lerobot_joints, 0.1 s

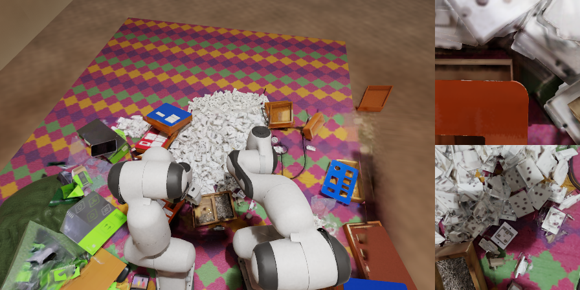R joints -1 -35 0 -161 2 126 50, 332 -195 287, 0 3 -100, -12 -99 -3, 46. L joints -15 11 8 -163 23 166 49, 319 149 54, -10 13 -99, -55 -83 -6, 31. Camera -188 -7 1265, 56 -4 -82, -9 -100 -1
{"right_j1.pos": -1.4, "right_j2.pos": -35.3, "right_j3.pos": 0.4, "right_j4.pos": -161.4, "right_j5.pos": 2.4, "right_j6.pos": 125.8, "right_j7.pos": 49.7, "right_grip.pos": 58, "left_j1.pos": -15.2, "left_j2.pos": 10.6, "left_j3.pos": 8.1, "left_j4.pos": -162.9, "left_j5.pos": 22.7, "left_j6.pos": 165.8, "left_j7.pos": 48.9, "left_grip.pos": 39}

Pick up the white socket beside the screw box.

{"right_j1.pos": -1.9, "right_j2.pos": -32.2, "right_j3.pos": 1.5, "right_j4.pos": -164.4, "right_j5.pos": 4.4, "right_j6.pos": 133.0, "right_j7.pos": 54.6, "right_grip.pos": 56, "left_j1.pos": -14.9, "left_j2.pos": 3.7, "left_j3.pos": 7.0, "left_j4.pos": -164.3, "left_j5.pos": 18.2, "left_j6.pos": 160.5, "left_j7.pos": 52.9, "left_grip.pos": 45}
